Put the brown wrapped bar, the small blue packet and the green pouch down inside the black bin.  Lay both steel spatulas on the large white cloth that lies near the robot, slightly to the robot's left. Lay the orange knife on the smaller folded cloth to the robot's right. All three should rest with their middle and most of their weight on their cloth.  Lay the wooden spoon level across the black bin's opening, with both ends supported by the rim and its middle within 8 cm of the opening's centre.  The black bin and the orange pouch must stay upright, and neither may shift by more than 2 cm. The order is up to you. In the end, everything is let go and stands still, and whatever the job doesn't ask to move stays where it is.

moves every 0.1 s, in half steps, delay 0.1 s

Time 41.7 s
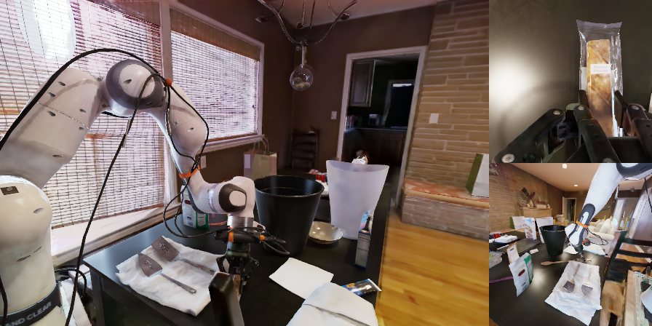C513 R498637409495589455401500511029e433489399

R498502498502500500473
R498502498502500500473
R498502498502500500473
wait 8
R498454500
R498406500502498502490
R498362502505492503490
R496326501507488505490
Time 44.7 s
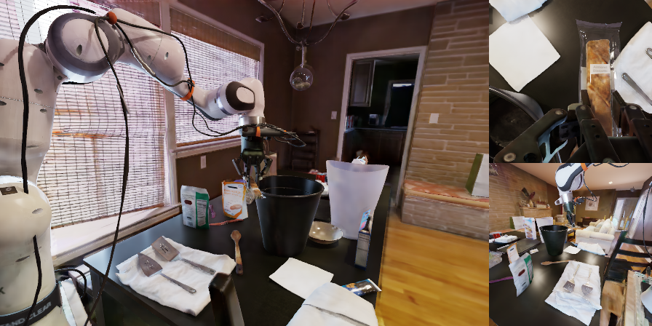C513 R512560440504596474404496474027e420472382

R548402629510468515490
R552410632512466514490
R551442622512466513490
R549470608514466510490
R543504593513468506490
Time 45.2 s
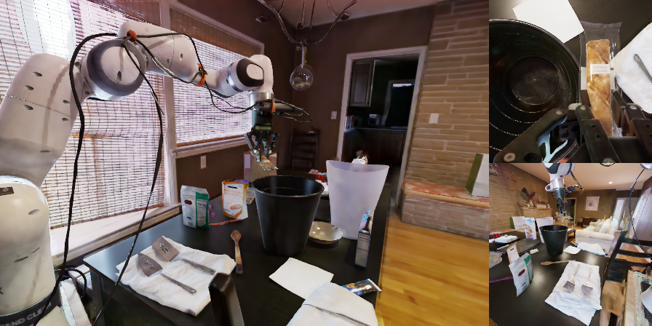C513 R522542460506598482410497457027e429482392

R537524580515468506490
R532548568513470506490
R533566562513468506490
R532574558511470509490
R527584551509472509490
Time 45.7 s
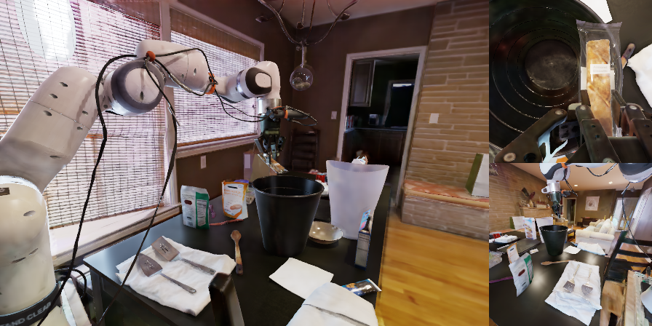C513 R531550468507599488417499444027e436490398

R524588545509474509490
R522592539509474509490
R513568535507480509490
R509570533509480507490
R509574533511478507490
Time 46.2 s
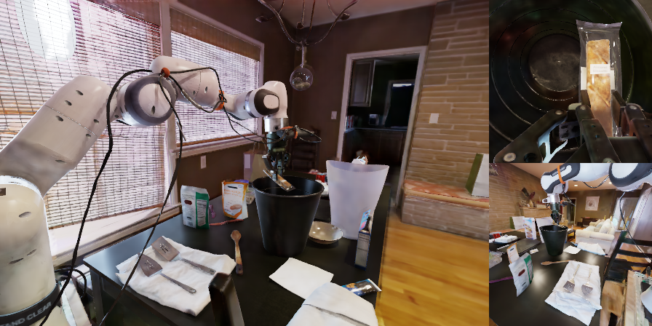C513 R537566470506599490423499436027e441497400

R511584533511478507490
R504570528509480507490
R502574526509482505490
R502578526509482505490
R500588526511482505490
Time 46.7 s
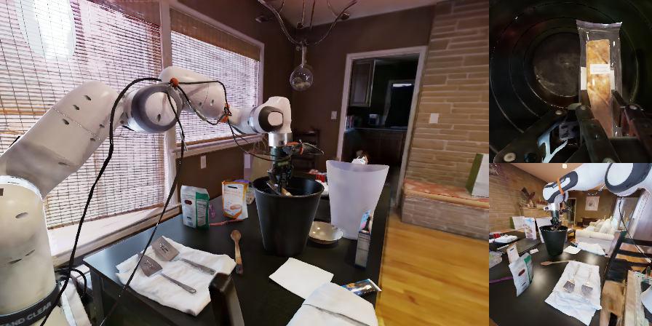C513 R541579472508600494428501430027e444500400

R495572525509486507490
R493578521507488507490
R491580521507490505490
R489590524507490505490
R487574524507490505490
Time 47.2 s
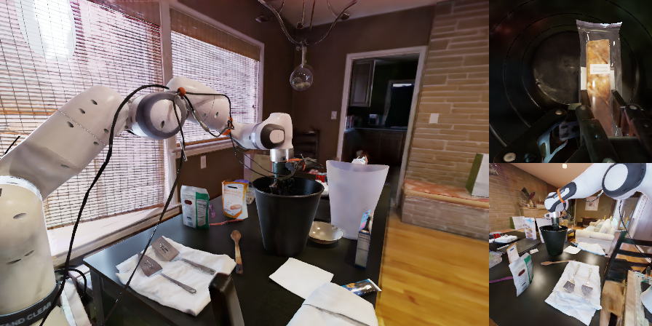C513 R543592473508600495431502428027e446504401

R487578522505490505490
R487582520505492505490
R487586520505492505490
R487574520505494505490
R489568520505494505490
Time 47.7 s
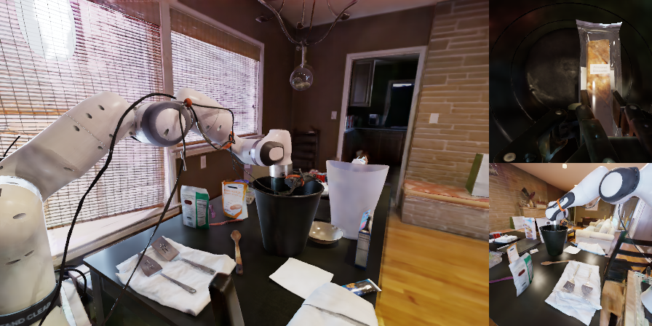C513 R542609473507600496432502427027e448509403

R489558520505494505490
R489550520505494505490
R489544520505494505490
R491538519505494503490
R491532521505494503490
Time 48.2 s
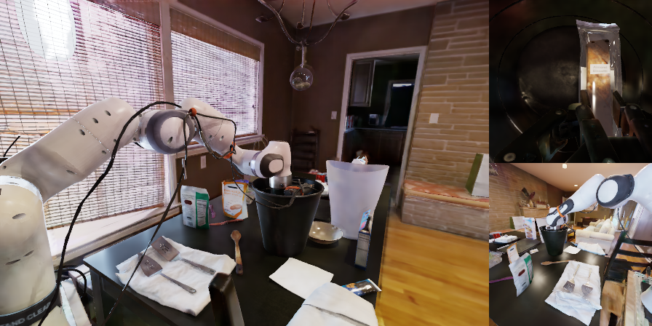C513 R542618473507600496432502427027e450513404

R491528519505494503490
R491526519505494505490
R491526519505494505490
R491526519505494505490
R491522519505494503490
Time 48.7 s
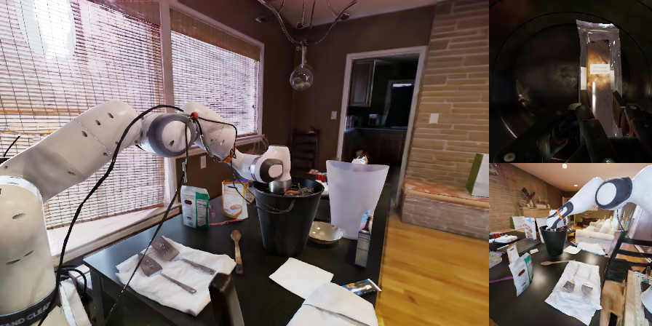C513 R542622473507600496432502426027e450515404

R492518517505496503490
R492512517505496503490
R490510516503496506518
R490508516503496506518
R490508516503496506518
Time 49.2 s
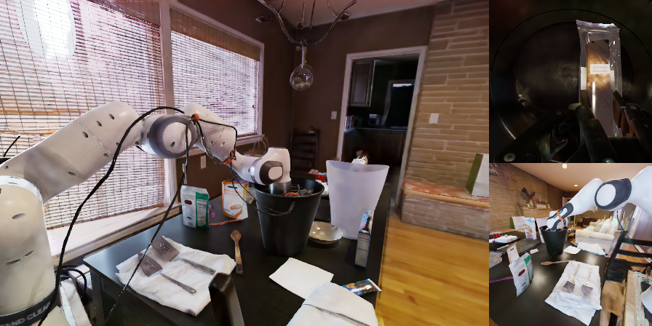C513 R542623474507600497432503426031e450515404

R492508513503496504510
R495506511
R497502508
R499498506
R500496502
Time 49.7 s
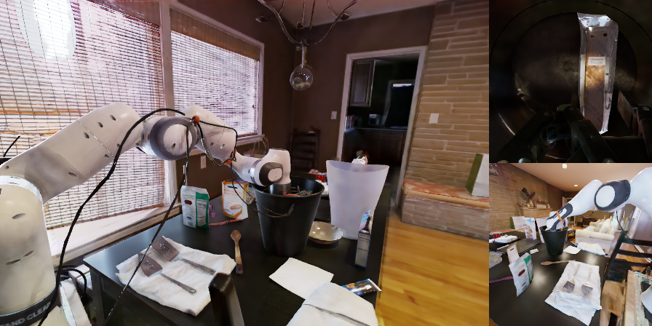C513 R541624476505600499434503425045e451516405

hold
R499498496
R499500494
R499500494
hold
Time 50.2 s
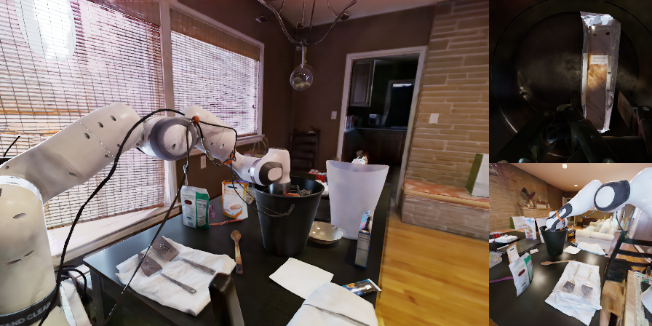C513 R541624476506600499434503425045e450517405

hold
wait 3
R498450500
R498402500
R498356500
R495328497
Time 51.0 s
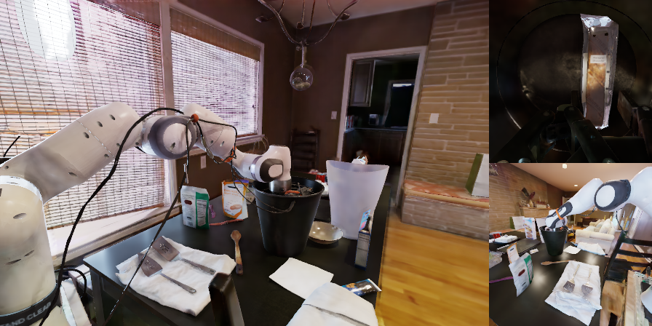C513 R542618476506600498434502425045e450515405

R496318488498498500500
R499324480498496500500
R513338462498490498524
R529350446497486494524
R544362425499482492521
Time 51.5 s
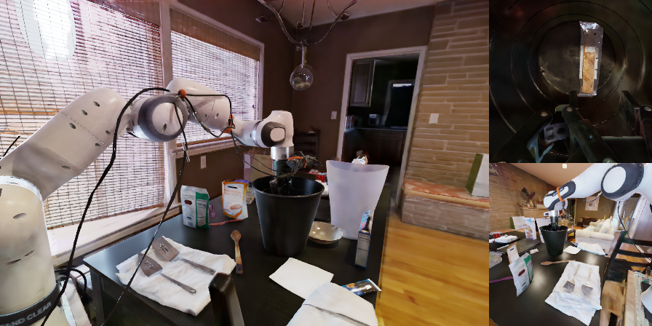C513 R543583475506600499437503423058e447503400

R555368412497478490511
R563374400496476488500
R566378396494474487500
R563402402494476487500
R558424409492478489500
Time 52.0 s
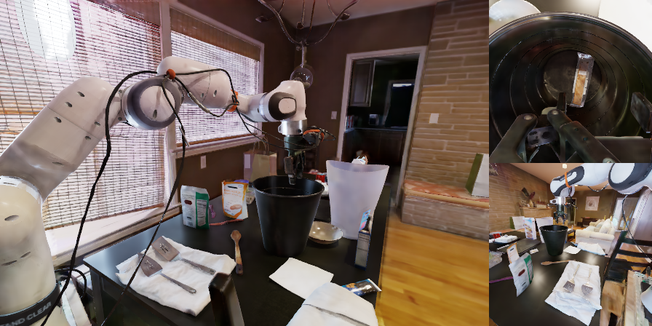C513 R555560460512599501449507414069e447497393

R553444416492480489500
R550470421493482491500
R550488422493484491500
R550516424493484491500
R553536428494484489500
